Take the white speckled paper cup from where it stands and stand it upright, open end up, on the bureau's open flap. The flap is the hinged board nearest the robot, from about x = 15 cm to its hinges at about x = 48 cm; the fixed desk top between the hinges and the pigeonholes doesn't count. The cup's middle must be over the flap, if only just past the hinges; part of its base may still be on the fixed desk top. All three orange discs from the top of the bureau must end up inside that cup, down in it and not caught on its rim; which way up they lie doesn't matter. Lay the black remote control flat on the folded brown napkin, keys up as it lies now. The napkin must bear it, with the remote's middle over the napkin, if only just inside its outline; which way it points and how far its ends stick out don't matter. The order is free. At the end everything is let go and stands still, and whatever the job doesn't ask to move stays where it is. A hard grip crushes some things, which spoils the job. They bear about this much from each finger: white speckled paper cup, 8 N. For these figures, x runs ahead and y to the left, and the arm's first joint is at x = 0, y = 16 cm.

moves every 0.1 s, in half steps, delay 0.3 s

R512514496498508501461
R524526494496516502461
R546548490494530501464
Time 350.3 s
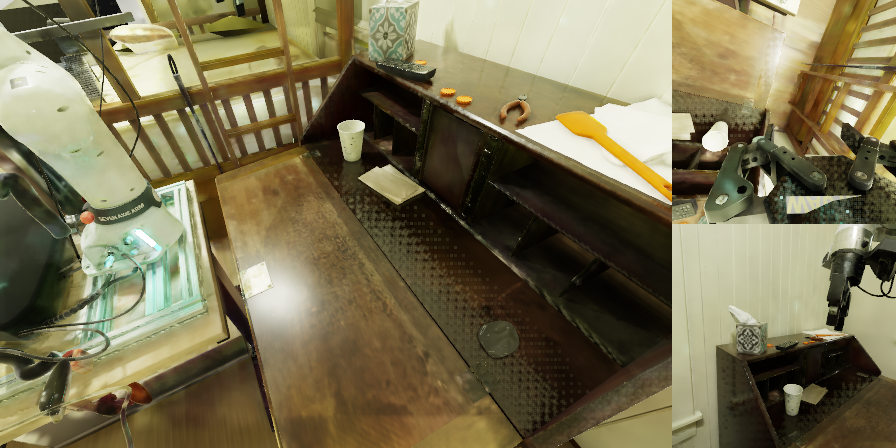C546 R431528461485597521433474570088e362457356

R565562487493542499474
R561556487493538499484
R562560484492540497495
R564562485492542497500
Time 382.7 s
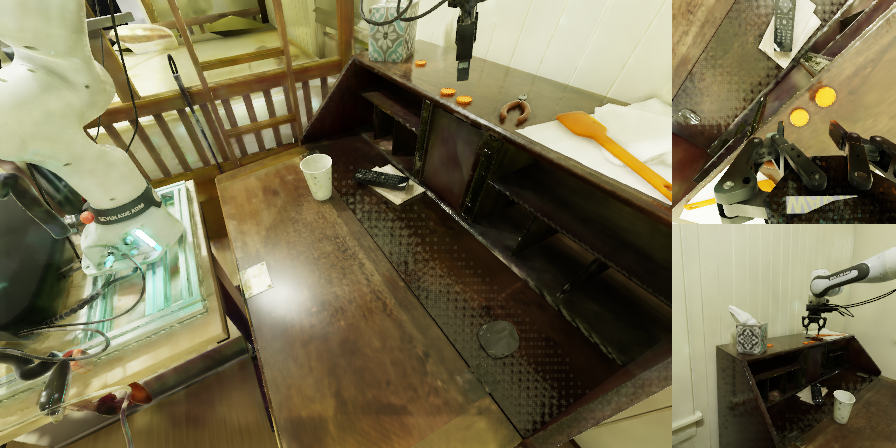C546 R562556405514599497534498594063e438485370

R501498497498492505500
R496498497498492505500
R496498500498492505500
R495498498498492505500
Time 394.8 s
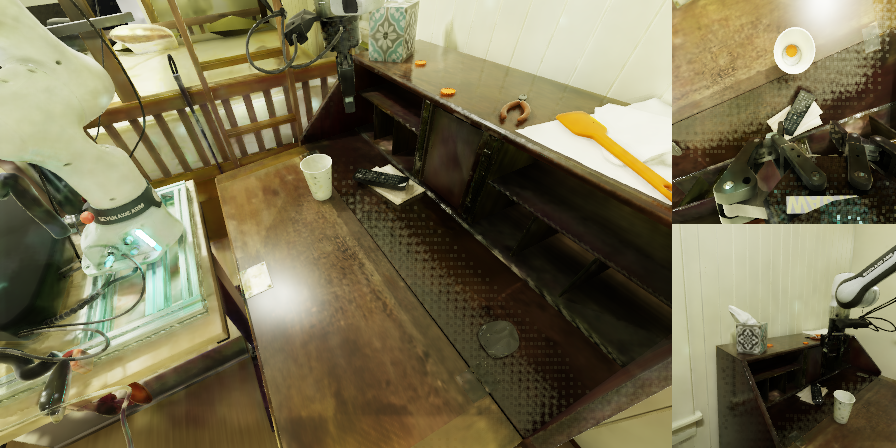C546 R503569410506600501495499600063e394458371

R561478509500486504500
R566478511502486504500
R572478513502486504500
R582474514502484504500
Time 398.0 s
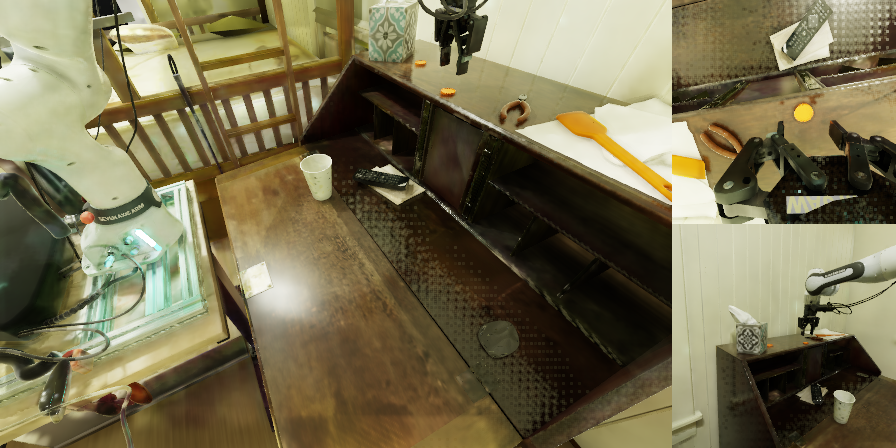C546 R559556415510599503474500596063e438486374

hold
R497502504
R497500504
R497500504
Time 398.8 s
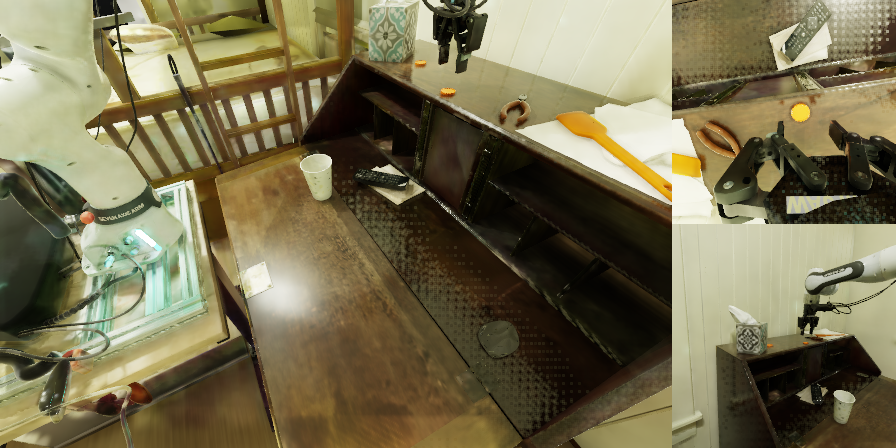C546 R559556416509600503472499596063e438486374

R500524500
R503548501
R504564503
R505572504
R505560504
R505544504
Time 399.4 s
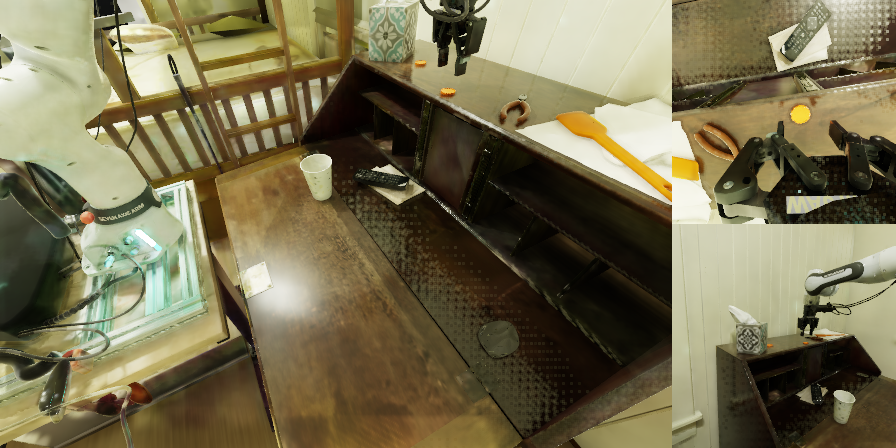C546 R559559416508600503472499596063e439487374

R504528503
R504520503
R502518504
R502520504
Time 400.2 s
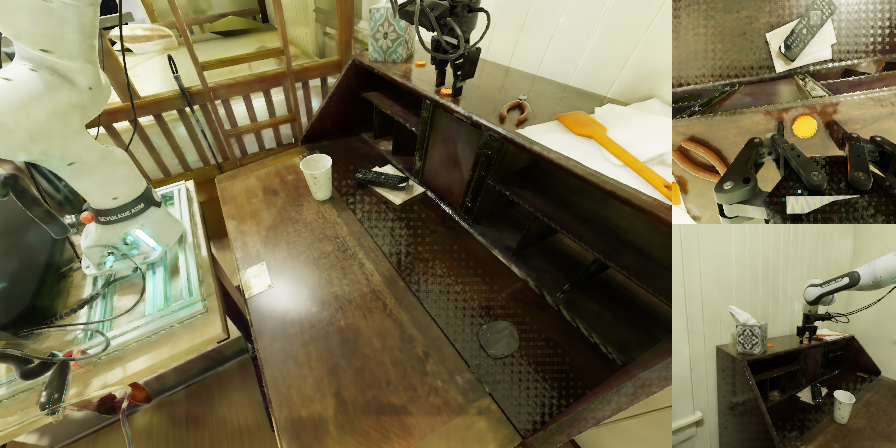C546 R560569417508600504472498596061e441489374

R494512505499500498462
R493514508499500498470
R490490507499500498470
R488464506499500498470
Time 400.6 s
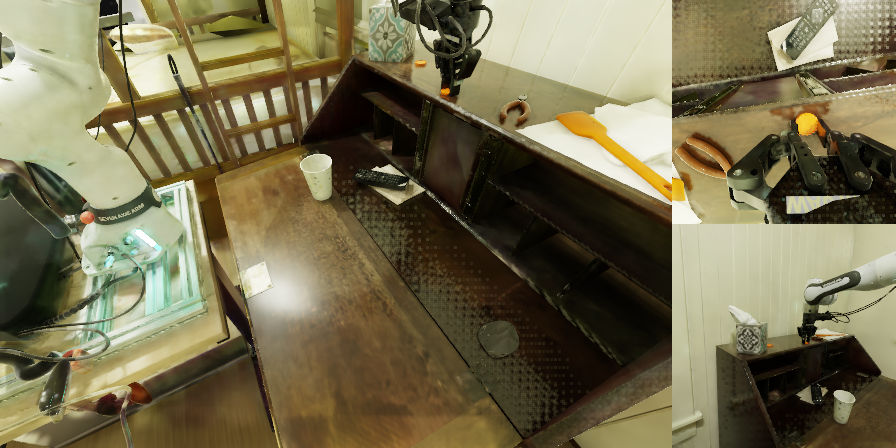C546 R560568416509600504472499596030e440489374

R455438500498500501490
R426414495
R396432490
R376458485496500505490
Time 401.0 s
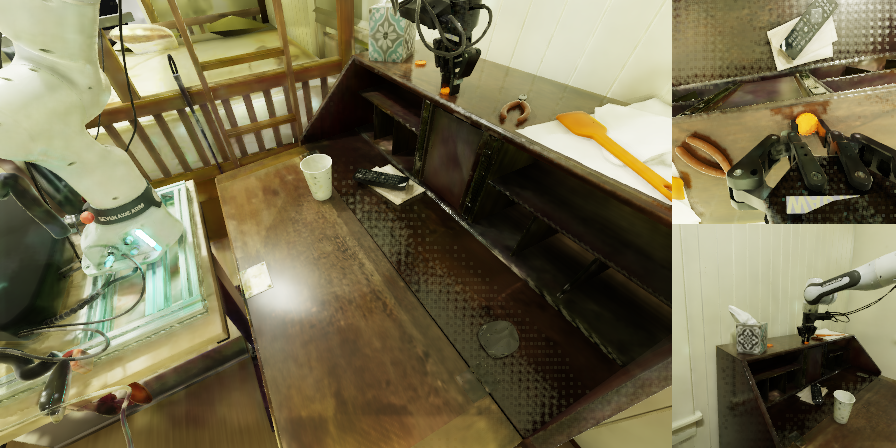C546 R560567416509600504472499596030e439488374

R365490477496502506490
R392506477
R396518477
R395522479498502501490
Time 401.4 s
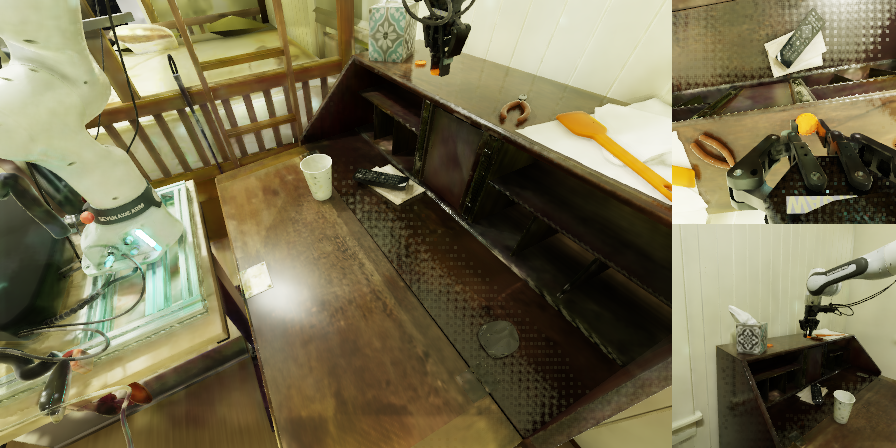C546 R553557417509600504471498596030e433481374

R385524482
R404516484
R401516483497500499490
R397518483
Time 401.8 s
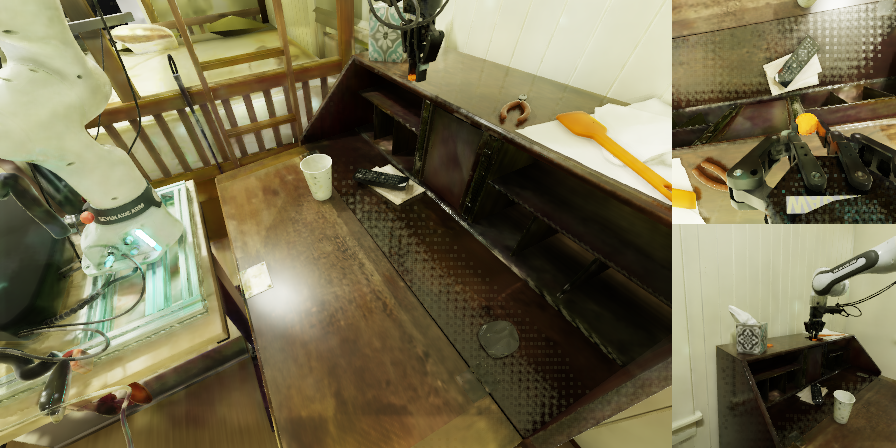C546 R539559415505600504472498596030e423472372

R388524483
R410520486
R404522484496500497490
R401524483
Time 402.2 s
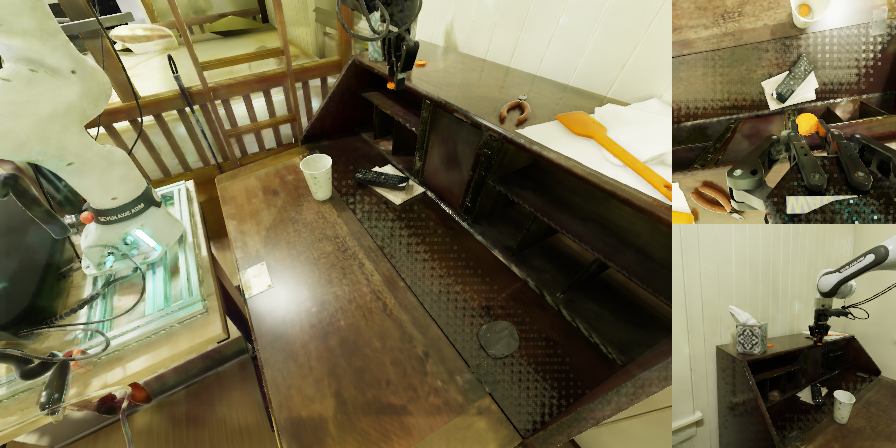C546 R527562414503600503472498596030e415466372

R393528483
R411522485499500498490
R409524484
R407526485
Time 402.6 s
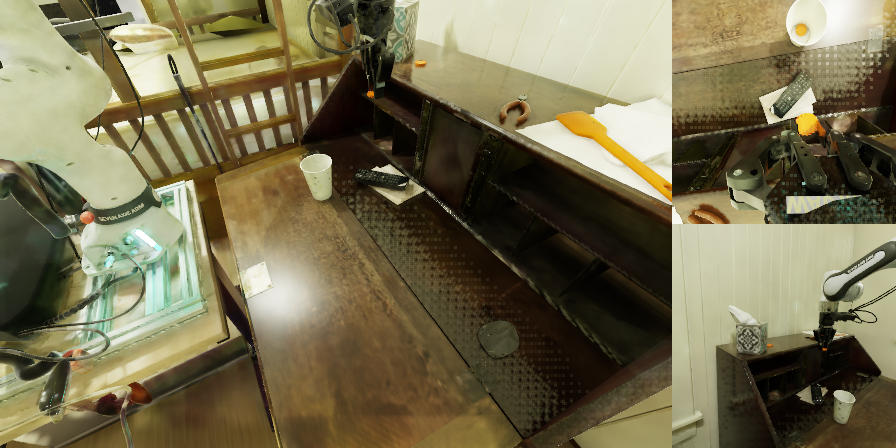C546 R515566413502600503472498596030e406462371

R400532484498500496490
R417526486
R414528486
R410532487496498497490
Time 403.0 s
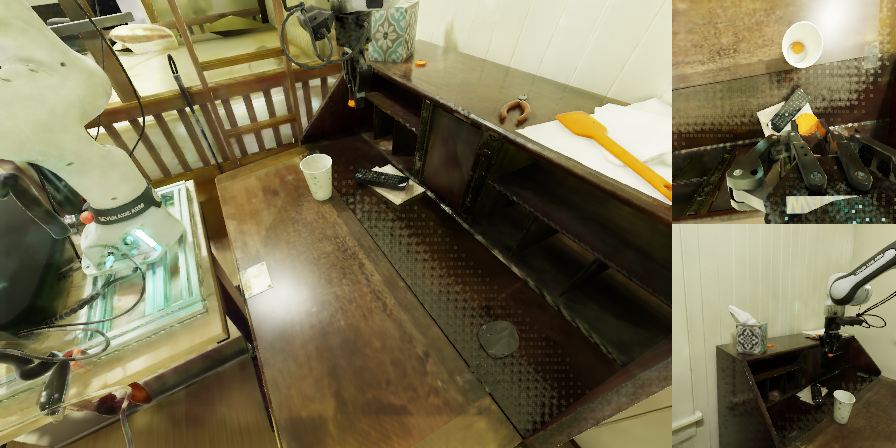C546 R504570412501600503473497596030e399459371

R401540487
R420532489
R425544489
R431552488498500496490
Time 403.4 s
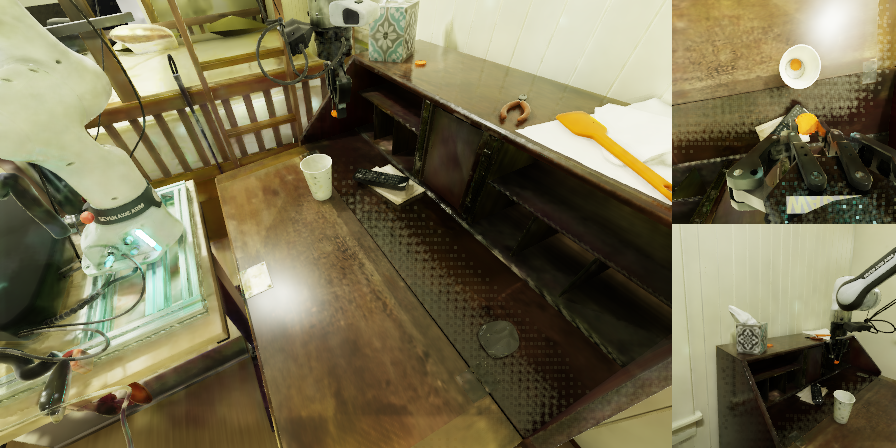C546 R494574411499600502473498596030e392457371

R434560489
R441554490
R456550493498500496490
R466544495
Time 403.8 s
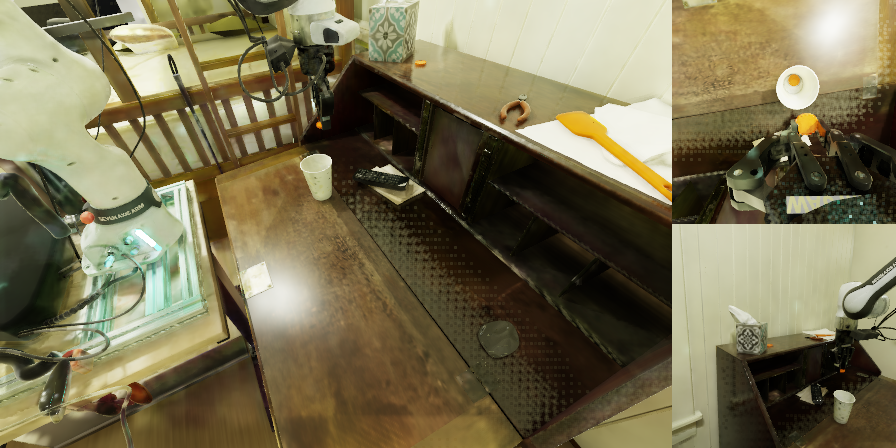C546 R485580410499600502473498596030e387457371

R477540498
R482536500498500496490
R485534501
R487532502
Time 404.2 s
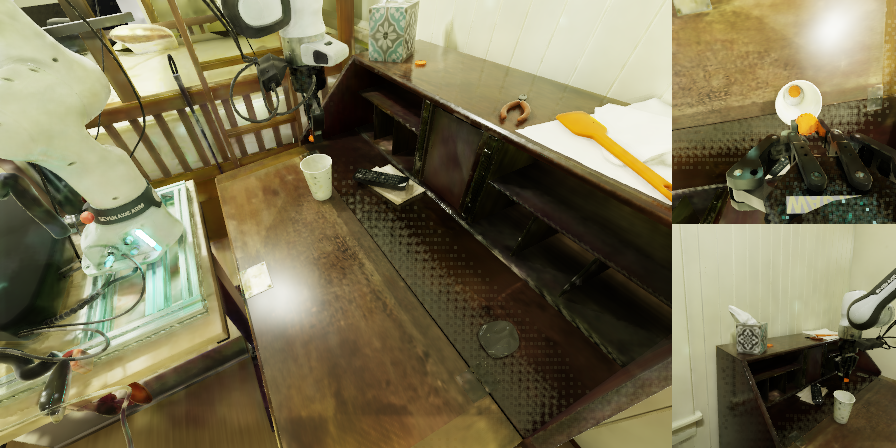C546 R479588409498600502472498596030e387457371

R487532502
R487530502497500499490
R487530502
R490526503
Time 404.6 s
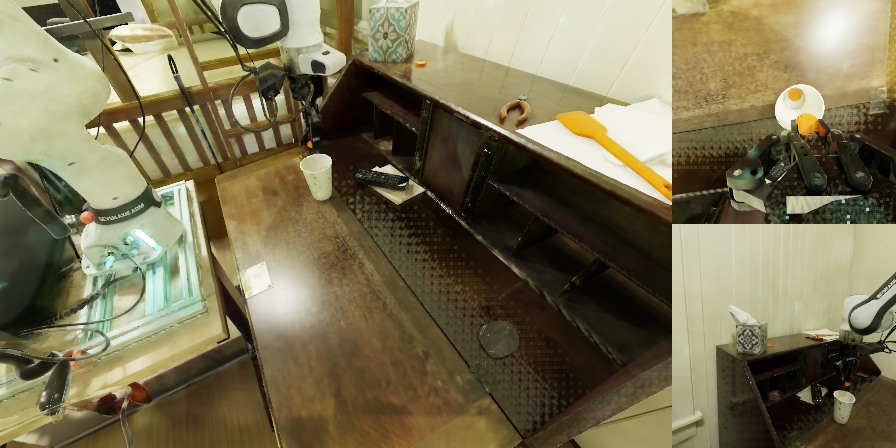C546 R478592408498600502472498596030e388457371

R492520502
R494514501
R494510501
R494510501
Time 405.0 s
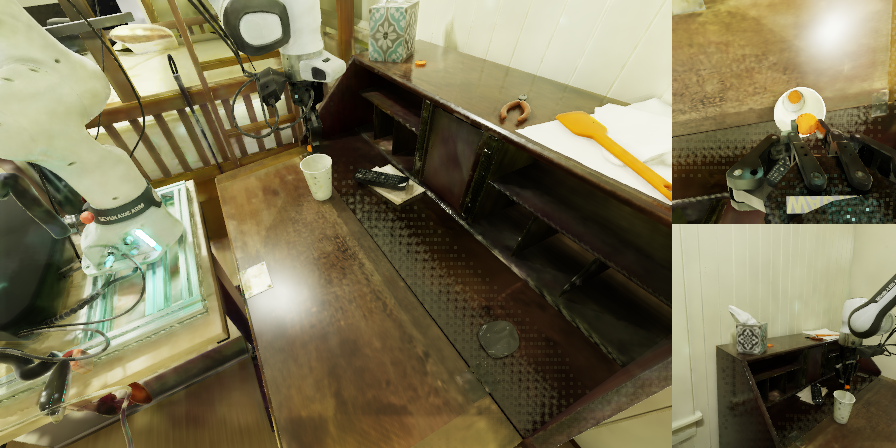C546 R477594409497600502472497596030e390457372

R494508501
R493508499
R495506498
R498504496
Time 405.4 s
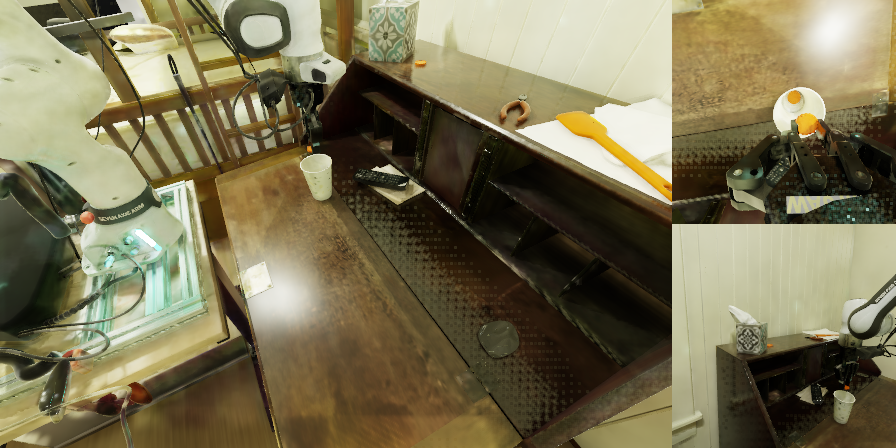C546 R477595409498600502472497596030e391457372

R500500496
R503498496
R503498496
R503498496
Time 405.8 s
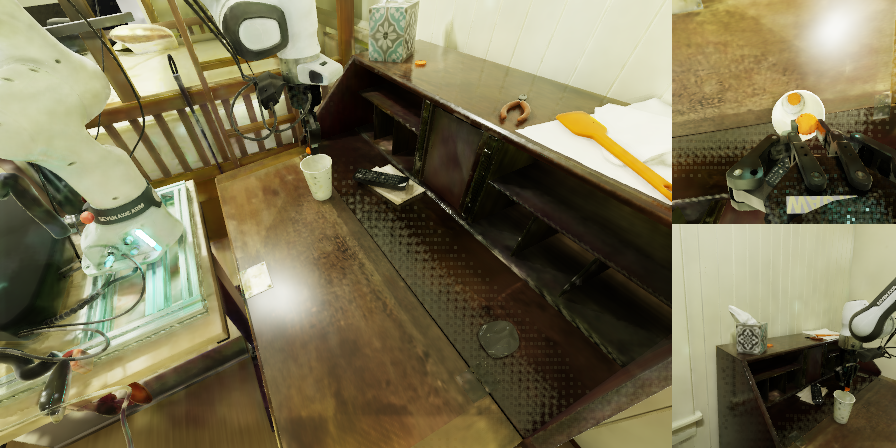C546 R476596409499600501472499596030e391457372

hold
hold
hold
hold
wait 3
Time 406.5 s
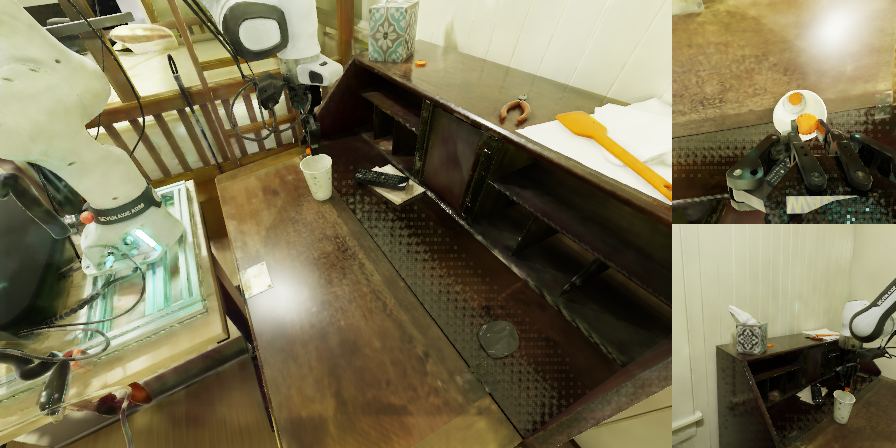C546 R476596409499600501473499596030e391457372

R503522501
R504548500
R503570501
R501586502
R499588503
R501584502
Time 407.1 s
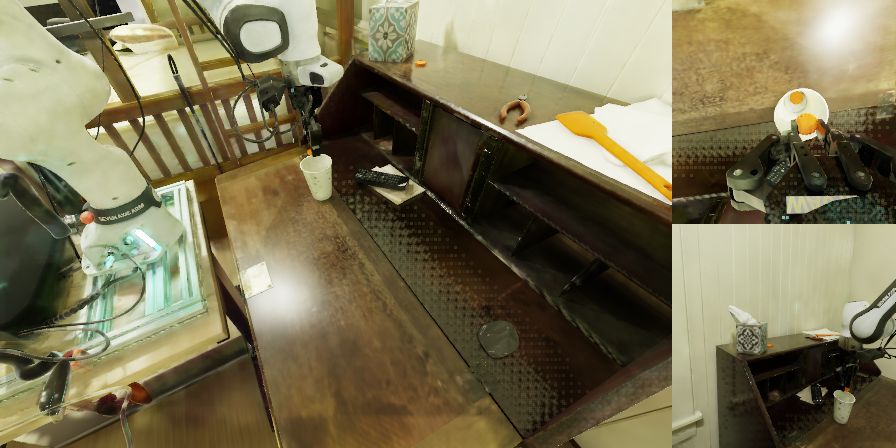C546 R477598408500600500472500596030e393458372

R501560502
R503538501
R504520503501502502514
R505508502500502500506
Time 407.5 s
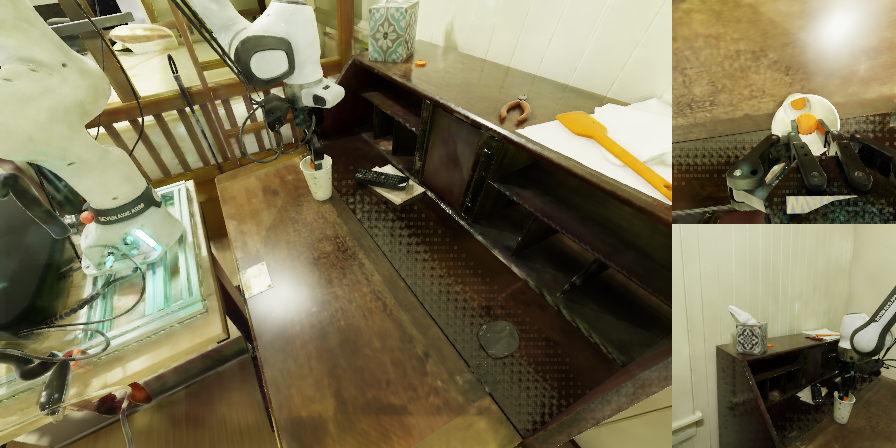C546 R477608409500600500471500596030e401460372

R505506502500502500506
R505506502
R500482500
R493460499
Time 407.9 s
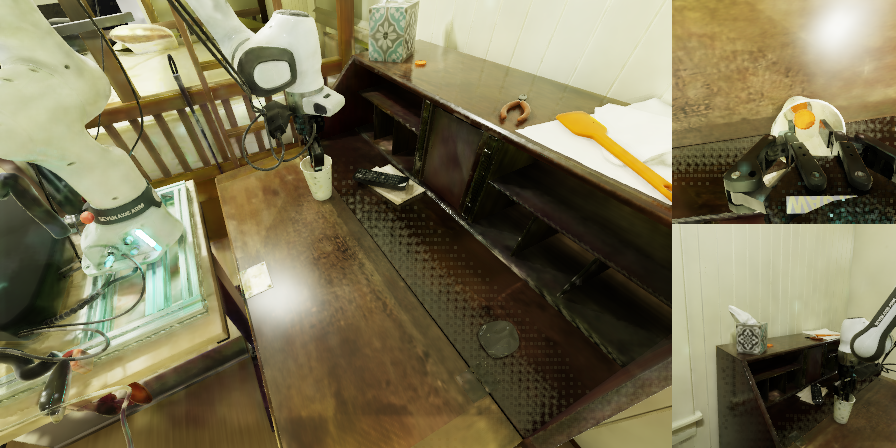C546 R477612408499600501472499596037e405461372

R489416497
R482376496
R487344502
R492330511
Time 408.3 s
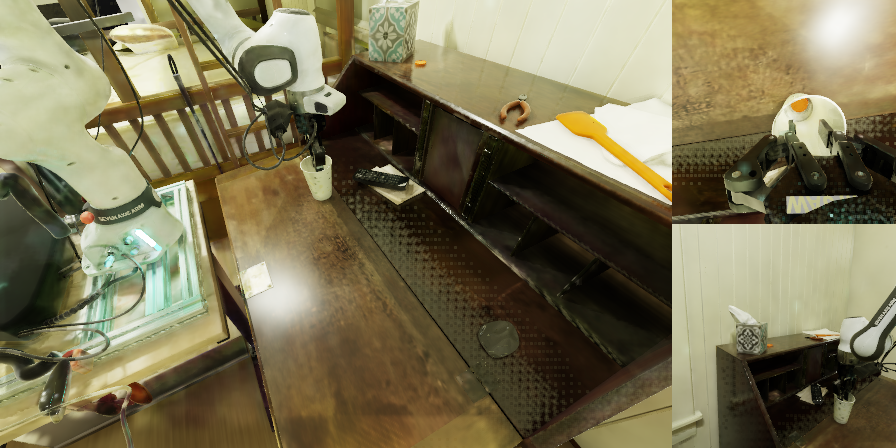C546 R478611408500600501472499596036e405461372

R506342529505484502517
R519360542510474502517
R533396551515466503513
R544424556518462504500
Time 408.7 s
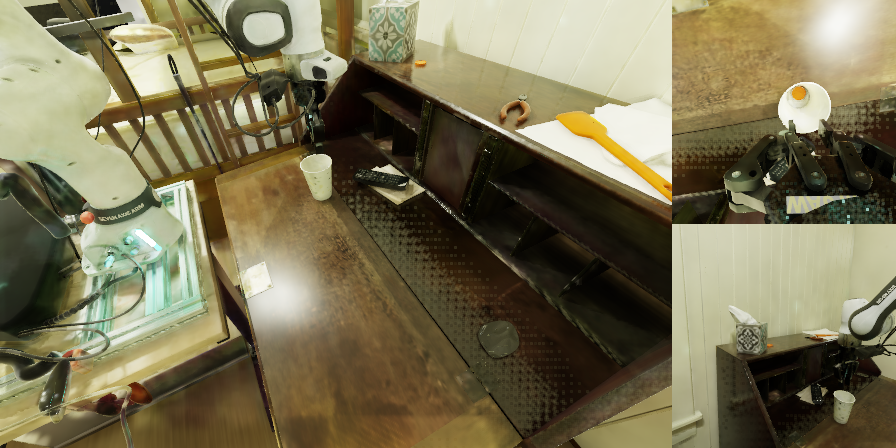C546 R480591408501600499474501597038e390457372

R543448554518462504500
R548462559518462504500
R554470567519460506500
R554474567517462507500
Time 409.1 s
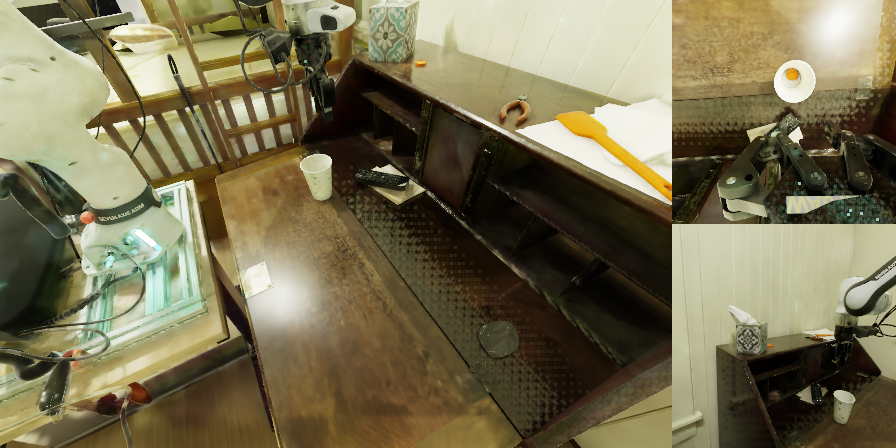C546 R487574413504600504461498592053e384456371

R559474571518460504500
R564474573520460503500
R561474572520462503500
R562474574519460502500
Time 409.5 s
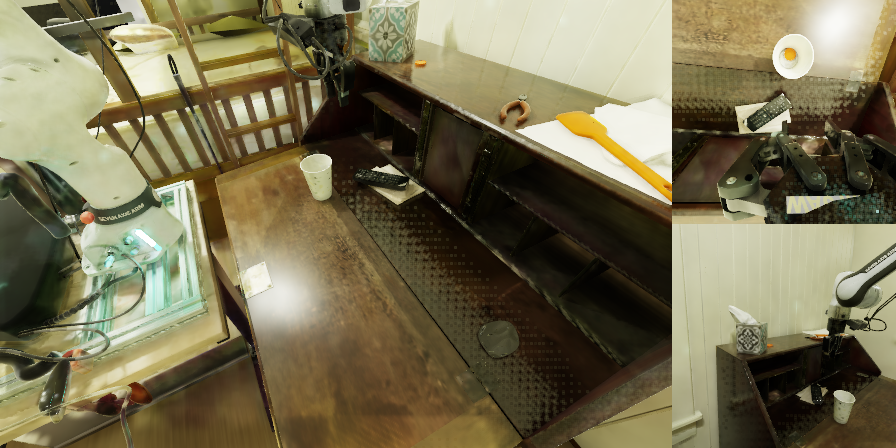C546 R496569420504599510447494584053e390457371

R566474576518460500500
R563476575518460500500
R564478577518460500500
R568478580520460499500
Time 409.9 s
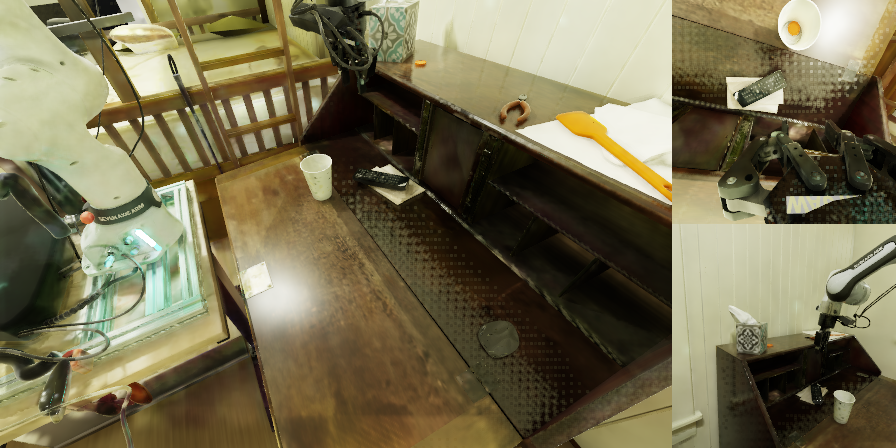C546 R506565427505599516434491574053e399459372

R567478578520460499500
R569480582519460497500
R570480583519460497500
R569480586519460497500
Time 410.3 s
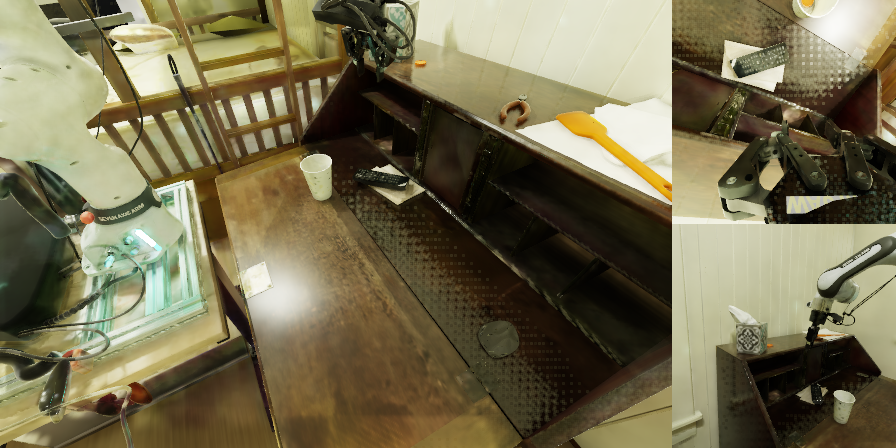C546 R515562434506597522423490564053e406462374

R571480587520460494500
R574482588520460494500
R574482588521460494500
R574484588520460492500
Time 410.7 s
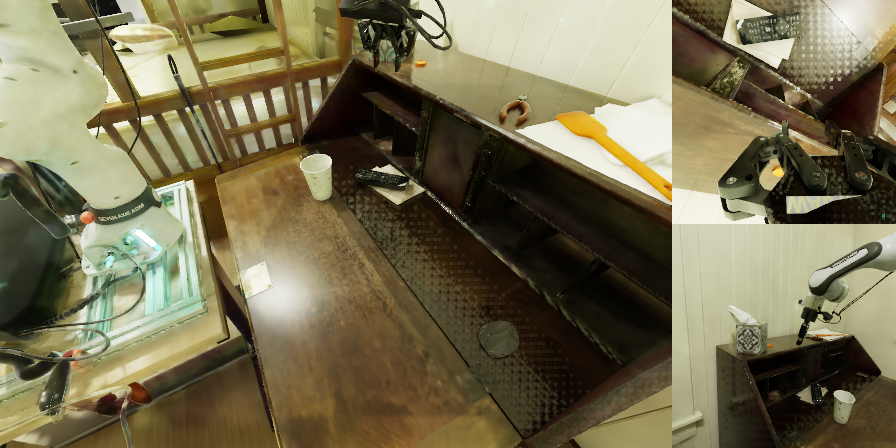C546 R528560443506596528413491548053e417468375

R571484587520460492500
R565486583519464493500
R553486574515468494500
R544486565513472495500
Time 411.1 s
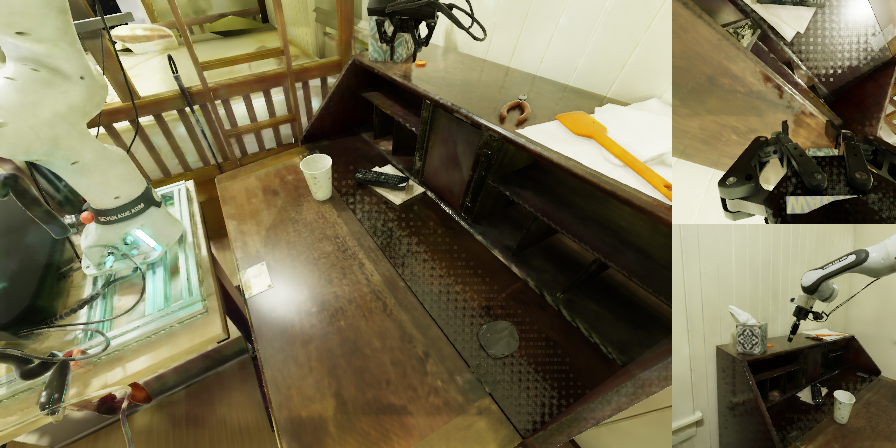C546 R539558451507594535406494534053e427476378

R538486557513474495500
R530486550512476496500
R525488544510478497500
R518488540507480496500
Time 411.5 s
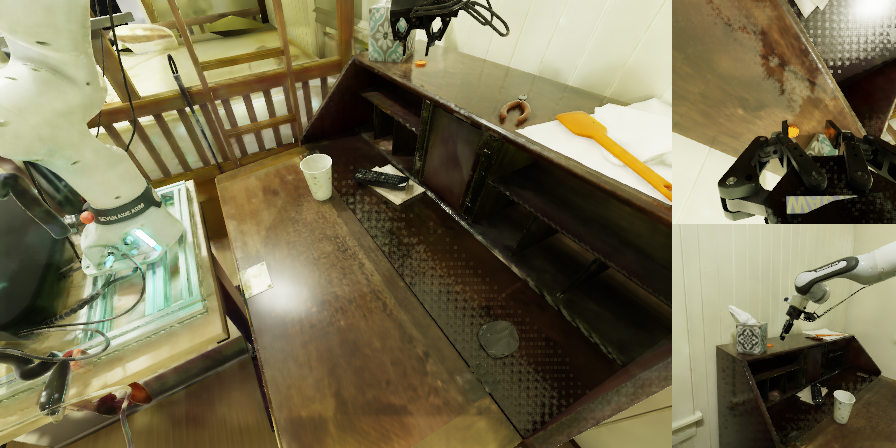C546 R548558458506591540403496523053e435484380

R515490537507482496500
R511490535507482496500
R508490534507482496500
R507488532505482497500
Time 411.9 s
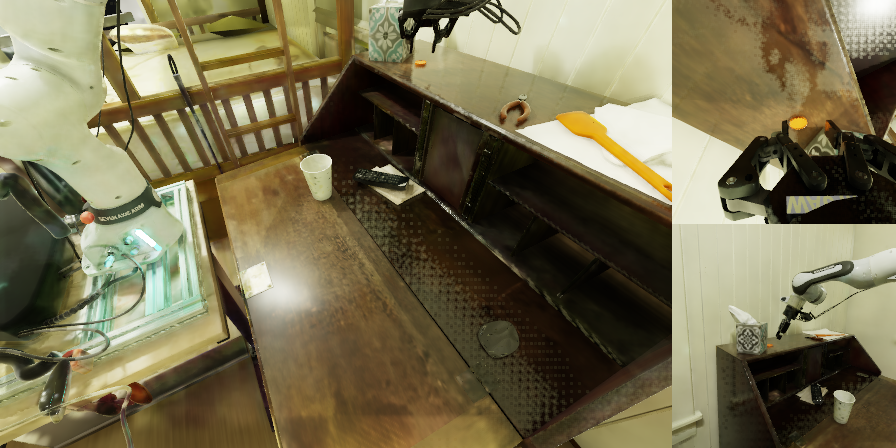C546 R552558461506590543402498518053e439490381

R503490528505484497500
R499490525504486498500
R495490521504488498500
R492490520503488501500
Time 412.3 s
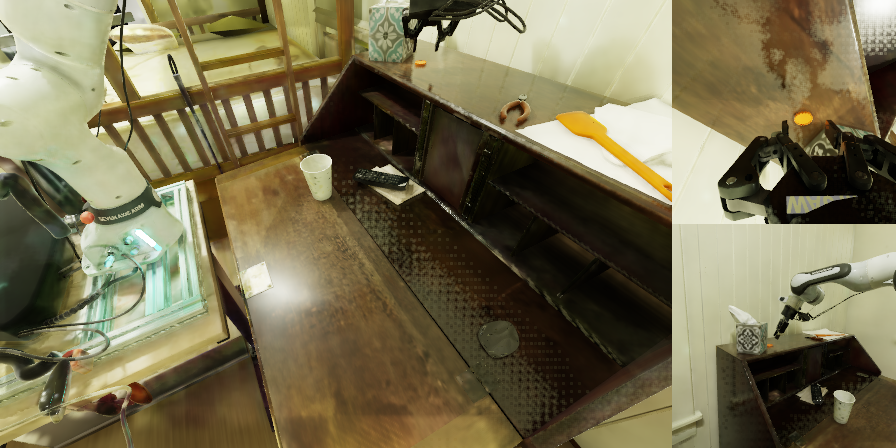C546 R554557463506589544401499515053e442494383

R489490519503488501500
R489490519503488501500
R493492517504492498500
R495494512502494499500
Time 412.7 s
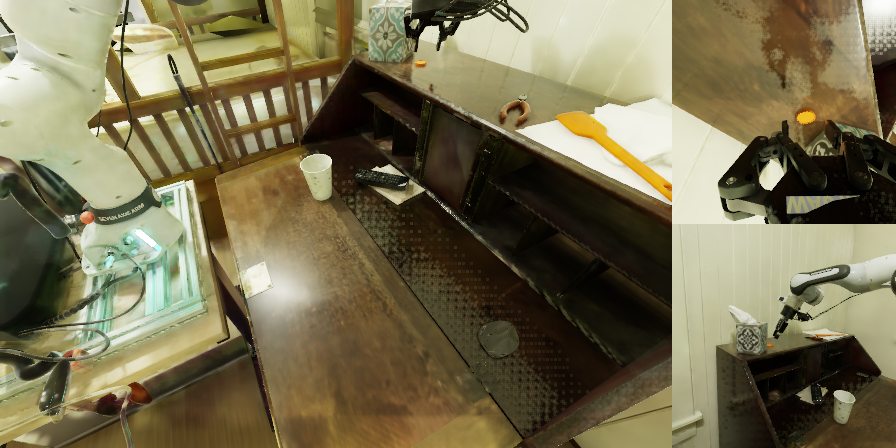C546 R556557464506589545401500514053e442495383

R496498506
hold
hold
hold
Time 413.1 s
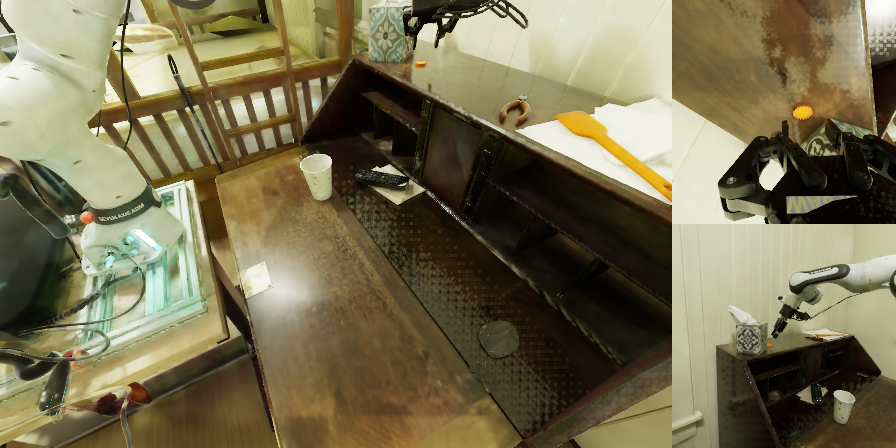C546 R555556466504589546400500510053e443496384

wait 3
R497520513
R495540525
R496554531
R499560537
R504550529
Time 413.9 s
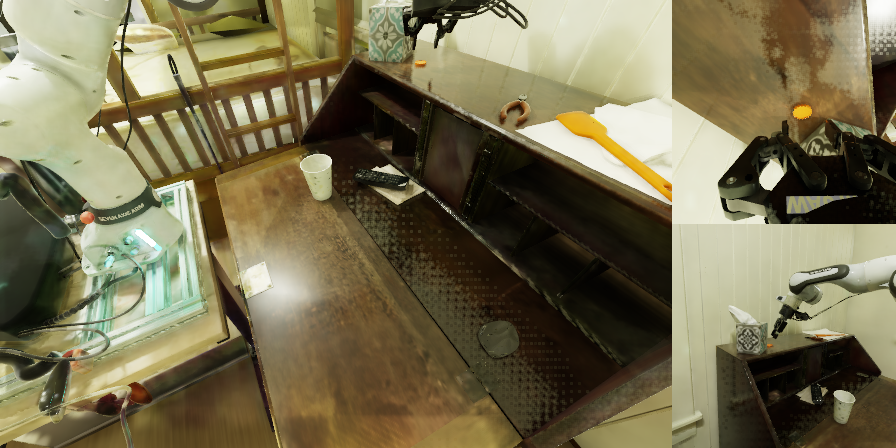C546 R554557467503589546400499509053e443497385

R506538521
R509524513
R511516508
R511514508500504496500
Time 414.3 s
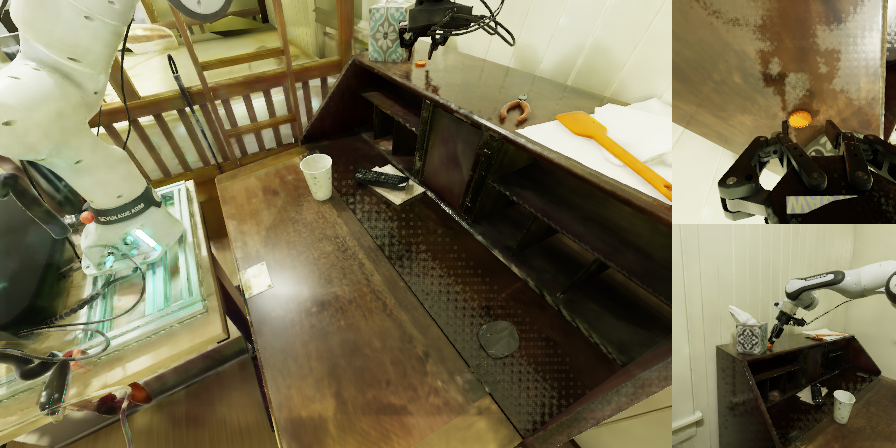C546 R553565471501589546400498508053e444500386

R512514510500504496500
R511512508500504496460
R510512506500504496460
R509514504501504497460
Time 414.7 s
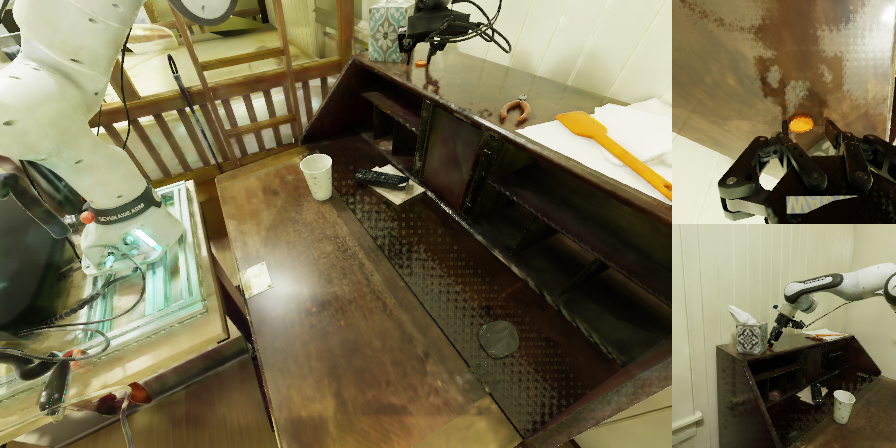C546 R553568473501589546400498508053e445501387

R506516504499504498462
R505516504499502498470
R505516504499502498470
R503494492499502498470
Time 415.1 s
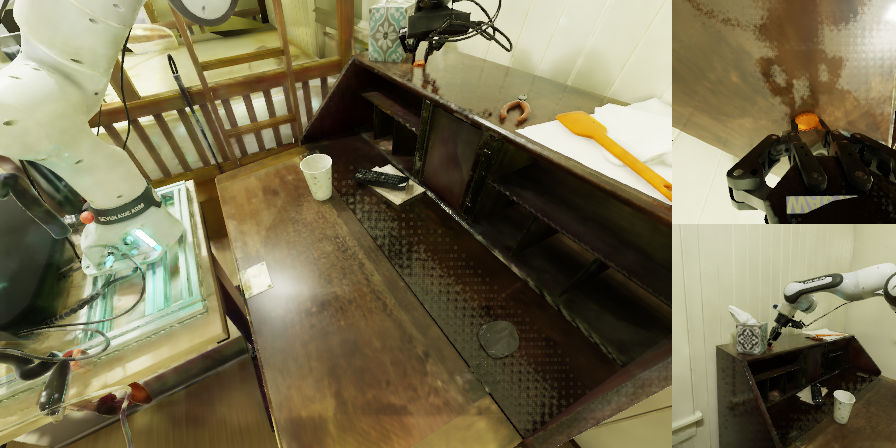C546 R554567473503588547400499508030e445502387

R500472478
R475448447496506502490
R452424419493510504490
R425430406490514507490
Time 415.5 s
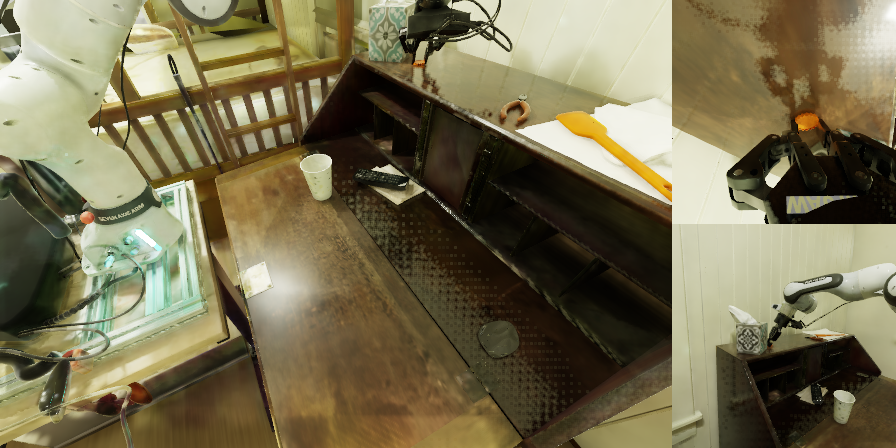C546 R554567473503588547400499508030e445502387

R403448402487516509490
R388472404485518510490
R403490424487516509490
R402502427486516507490
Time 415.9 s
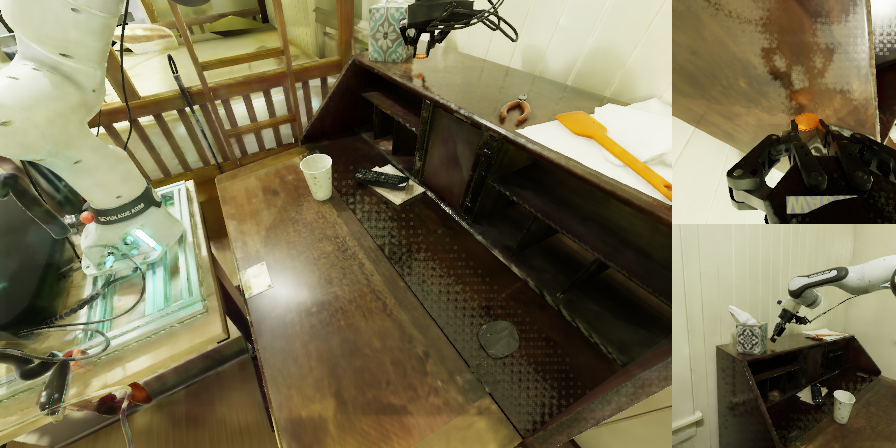C546 R552560466504589546401499511030e441494383

R401504425488518506490
R396506420488520506490
R410500429489518505490
R406498427489518505490
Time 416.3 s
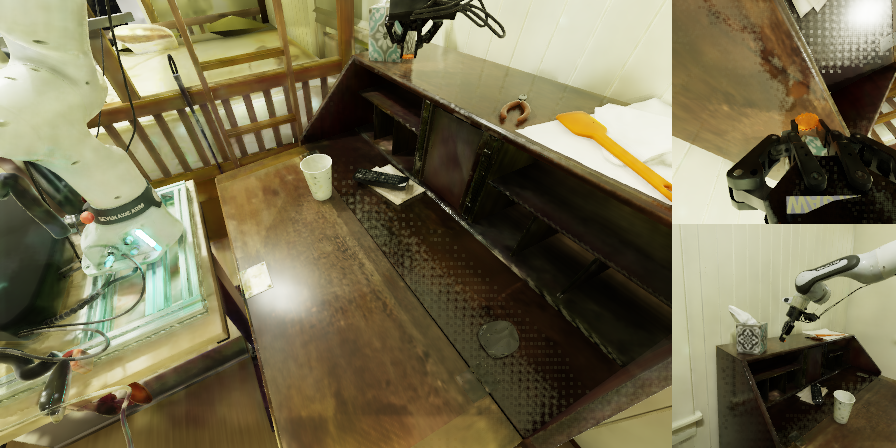C546 R542559459502591541401495515030e434482379

R404500426488520504490
R397504422487520505490
R412502433488518504490
R411504431488518504490
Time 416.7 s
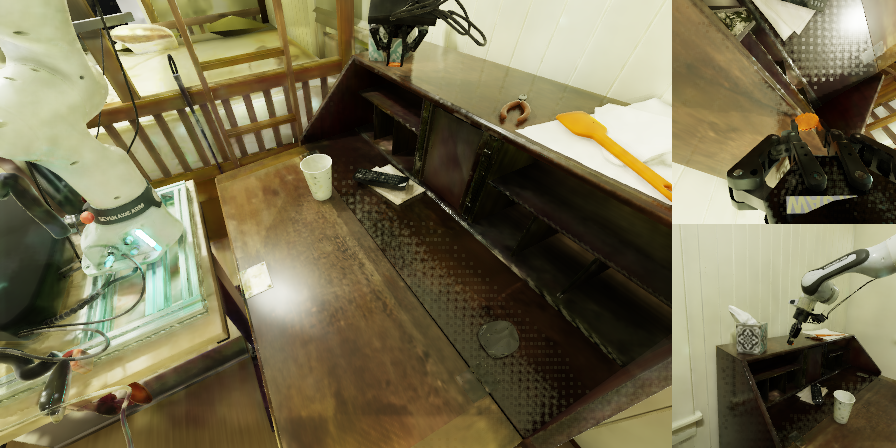C546 R533561451501593536402493520030e426474377

R410506429488520504490
R403510424488522504490
R415508435489520501490
R414510434489520501490
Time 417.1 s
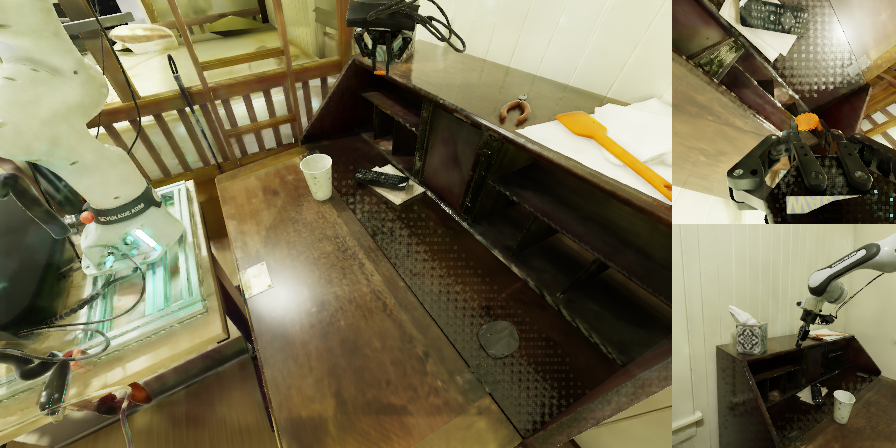C546 R522563443500595531404491527030e416467375

R411512431489520501490
R404516426487522502490
R420512435489520501490
R417514435488520499490
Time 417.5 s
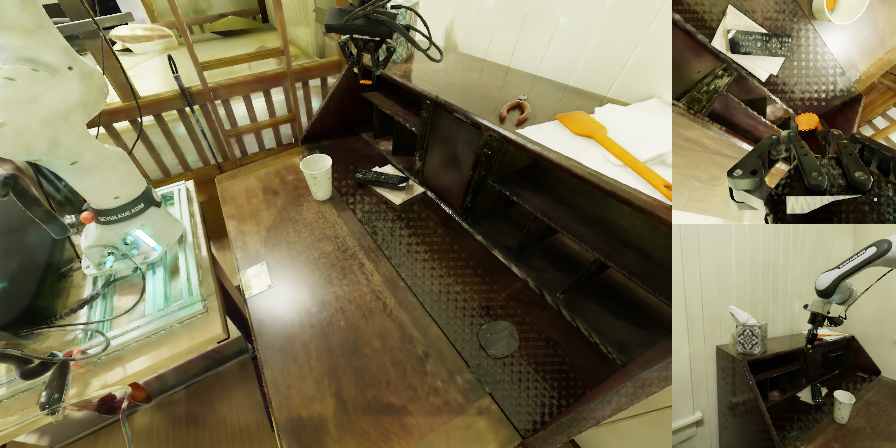C546 R513565437499596526406490533030e409463374

R415518431487520500490
R408524426484522499490
R423520434486518498490
R422524432485518497490
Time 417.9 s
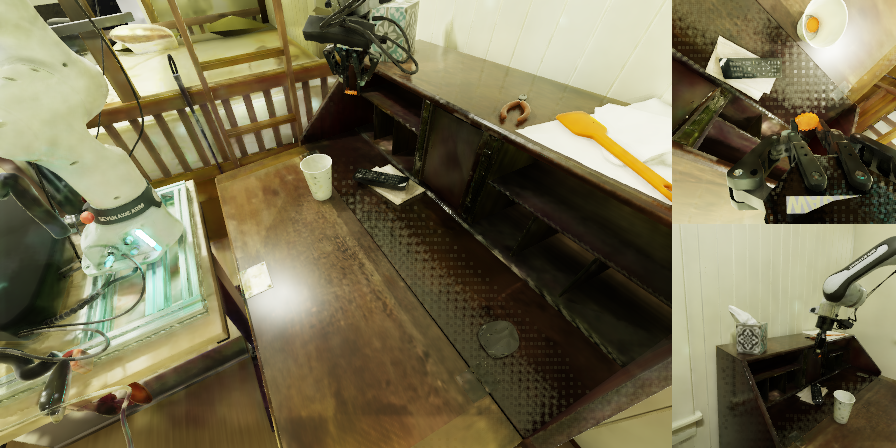C546 R503569429499598522409490540030e400460373

R422528427483518497490
R417536421481520498490
R429528431485518497490
R435538434483518497490
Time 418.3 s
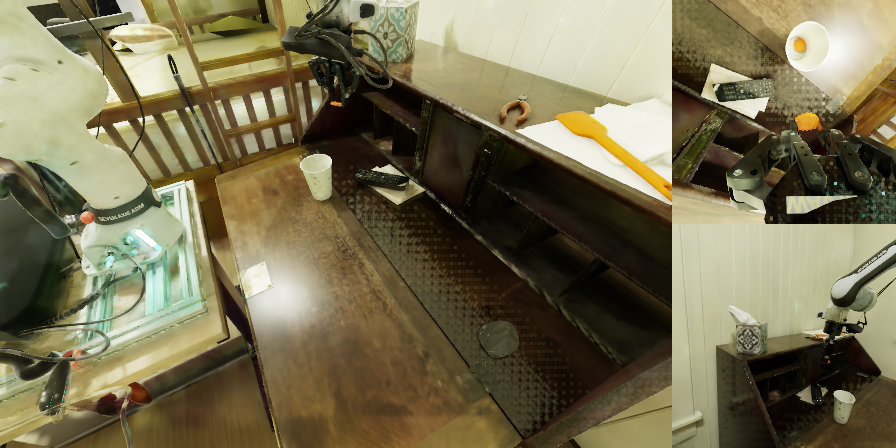C546 R493573423498598518412489547030e394458372

R439548437482520496490
R442556440480520497490
R448552446482518496490
R458548458485514497490
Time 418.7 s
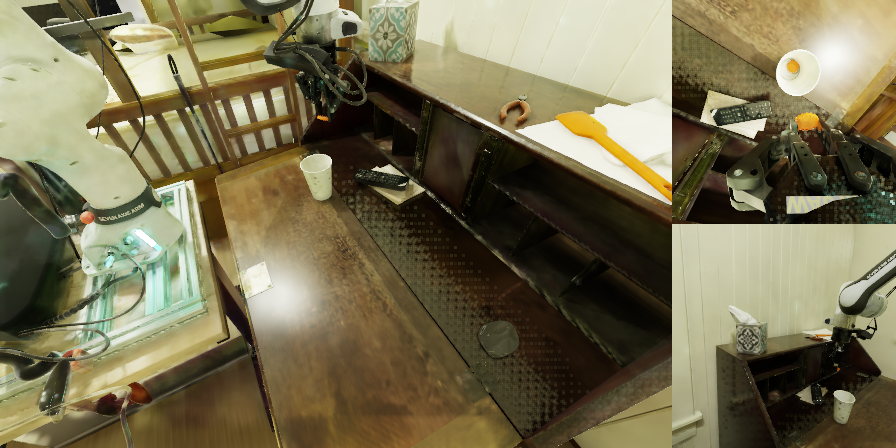C546 R485579417497599513416491554030e389457371

R469542466487514496490
R479536472488512495490
R484534477489510497490
R487532480489510497490
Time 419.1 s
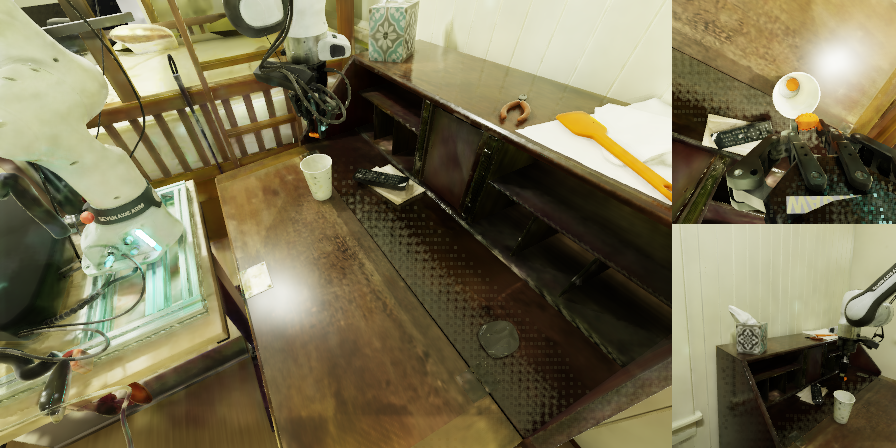C546 R479587412497600507420493560030e388457371

R489530479492508497490
R492528480492508497490
R492526480492508497490
R492526480492508497490
